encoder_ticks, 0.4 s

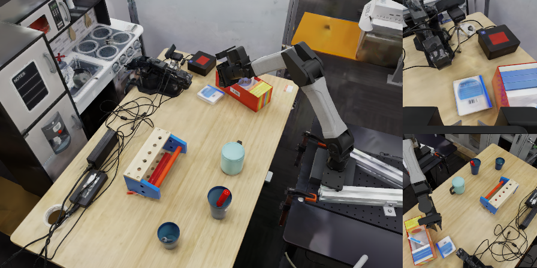R joints -28 136 93 4 0 3, 521 -275 133, 68 -36 -63, -50 -87 -4, 23. Camera 170 835 1178, 24 -59 -77, -93 -37 -1
1729,3594,3102,2094,2049,2082,23

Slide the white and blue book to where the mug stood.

1726,3635,3114,2135,2043,2048,24
